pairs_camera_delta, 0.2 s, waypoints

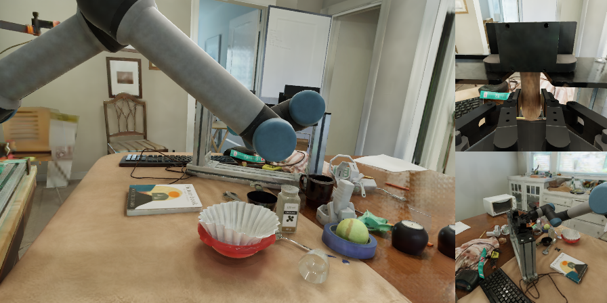R 205 -93 877, 11 0 99, 99 12 -11, 26. Camera 312, 8 -97 -22

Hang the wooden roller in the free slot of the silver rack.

position x=+1 y=+0 z=+3 rotation rx=-0.2 ry=+0.0 rz=+0.0 grip=-26
